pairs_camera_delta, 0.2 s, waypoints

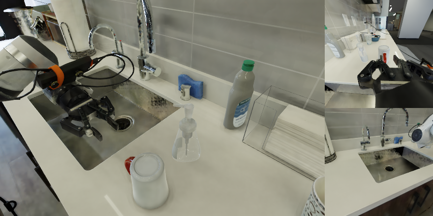R -136 56 480, 75 55 -37, -65 49 -59, 41. Camera 463, -4 -79 -61

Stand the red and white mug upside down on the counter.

position x=-5 y=-7 z=-5 rotation rx=-0.5 ry=+0.2 rz=-0.4 grip=+1
